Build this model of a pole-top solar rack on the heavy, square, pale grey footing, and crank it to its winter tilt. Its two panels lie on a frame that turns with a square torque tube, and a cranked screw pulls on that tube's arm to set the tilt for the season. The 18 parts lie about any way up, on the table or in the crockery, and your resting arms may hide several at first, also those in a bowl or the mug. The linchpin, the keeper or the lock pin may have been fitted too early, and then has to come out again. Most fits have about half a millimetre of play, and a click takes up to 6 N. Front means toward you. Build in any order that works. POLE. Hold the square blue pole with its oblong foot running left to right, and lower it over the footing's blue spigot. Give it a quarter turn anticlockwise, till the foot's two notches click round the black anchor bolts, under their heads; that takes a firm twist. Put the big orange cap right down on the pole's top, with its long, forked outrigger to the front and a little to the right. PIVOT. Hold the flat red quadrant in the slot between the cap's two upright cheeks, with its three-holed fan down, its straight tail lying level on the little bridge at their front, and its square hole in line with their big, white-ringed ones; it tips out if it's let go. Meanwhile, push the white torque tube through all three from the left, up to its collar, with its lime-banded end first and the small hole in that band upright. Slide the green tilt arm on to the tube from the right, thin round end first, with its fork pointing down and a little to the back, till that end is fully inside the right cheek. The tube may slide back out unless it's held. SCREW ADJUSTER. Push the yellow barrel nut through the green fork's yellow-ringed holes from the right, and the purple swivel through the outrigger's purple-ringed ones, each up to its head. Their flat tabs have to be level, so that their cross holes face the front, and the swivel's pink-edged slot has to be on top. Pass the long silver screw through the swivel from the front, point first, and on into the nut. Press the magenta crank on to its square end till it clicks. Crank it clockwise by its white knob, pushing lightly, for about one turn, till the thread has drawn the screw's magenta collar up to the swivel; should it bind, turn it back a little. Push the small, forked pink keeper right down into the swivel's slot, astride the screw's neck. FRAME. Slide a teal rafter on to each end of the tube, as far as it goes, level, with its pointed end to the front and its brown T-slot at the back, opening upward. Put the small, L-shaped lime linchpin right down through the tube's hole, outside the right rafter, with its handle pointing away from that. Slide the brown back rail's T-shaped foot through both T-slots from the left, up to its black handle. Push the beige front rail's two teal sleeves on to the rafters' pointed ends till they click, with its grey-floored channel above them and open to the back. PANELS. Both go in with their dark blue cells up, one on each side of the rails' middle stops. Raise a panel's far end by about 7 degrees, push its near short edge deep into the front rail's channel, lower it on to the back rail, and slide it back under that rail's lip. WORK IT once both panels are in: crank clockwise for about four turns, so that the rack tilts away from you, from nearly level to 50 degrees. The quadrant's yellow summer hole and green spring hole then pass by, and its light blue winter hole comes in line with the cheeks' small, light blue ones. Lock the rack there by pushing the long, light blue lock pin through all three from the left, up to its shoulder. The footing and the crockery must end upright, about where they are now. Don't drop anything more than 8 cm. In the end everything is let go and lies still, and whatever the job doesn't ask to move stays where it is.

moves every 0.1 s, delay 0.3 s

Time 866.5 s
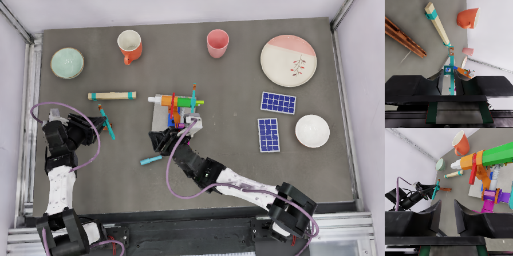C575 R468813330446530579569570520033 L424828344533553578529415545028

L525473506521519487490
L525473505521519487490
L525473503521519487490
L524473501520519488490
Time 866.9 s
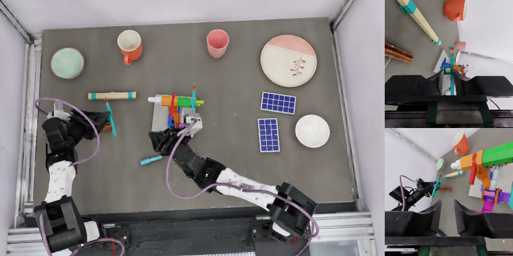C575 R468813330446530579569570520033 L428826347545541579524409533028

L524473499520518489490
L524473498519518490490
L523473497519517490490
L523474498517516491490
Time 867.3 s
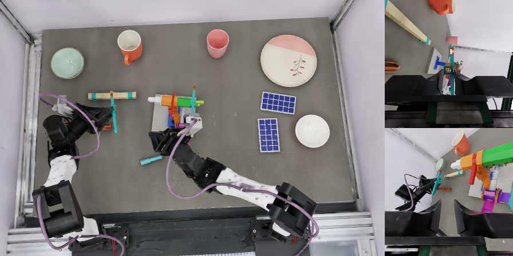C575 R468813330446530579569570520033 L431824351557526578516403520028

L523474499517515492490
L527473506515513493490
L532471513514511494490
L528473509512509496490
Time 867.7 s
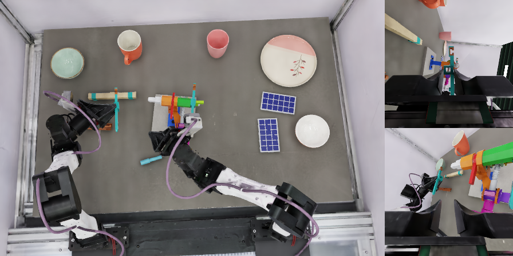C575 R468813330446530579569570520033 L435823353566513574506401512028

L528475506511507498490
L525479503509504500490
L526481504508503501490
L524483503508503501490
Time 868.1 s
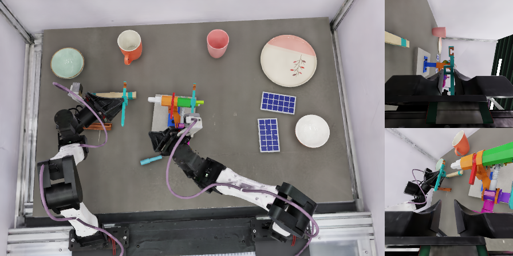C575 R468813330446530579569570520033 L442820358571506570502400507028

L521485499507504501490
L516486496507504500490
L515487494507504500490
L516486493507505500490
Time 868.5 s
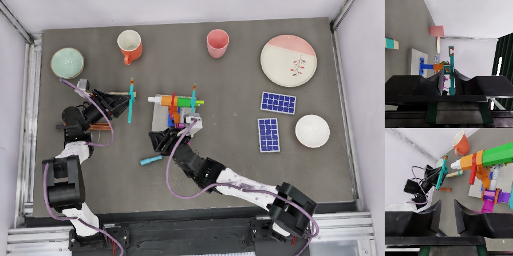C575 R468813330446530579569570520033 L447819360571505570502400505028

L517486492507505500490
L517486491508506500490
L515486491508505500490
L513486491508505500490
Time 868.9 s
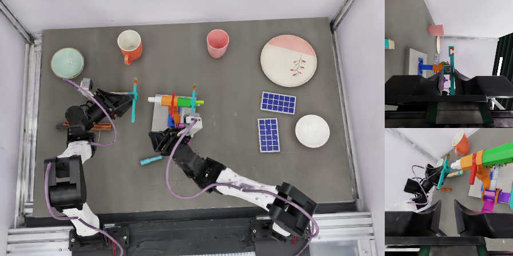C575 R468813330446530579569570520033 L450819360572506570502400506028

L510486492508504500490
L509486492508504500490
L508486492508504500490
L508486492508504500490
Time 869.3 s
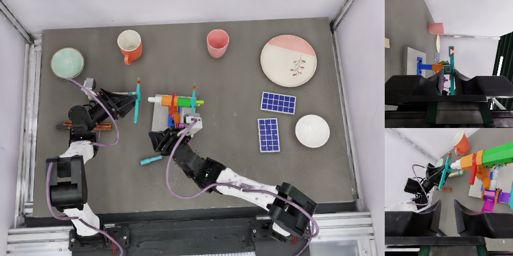C575 R468813330446530579569570520033 L451819360572506569502400506028

L508486492508505500490
L508486492507504500490
L506488493506504500490
L504490494505503500490
L501492495503502500490
L500494496
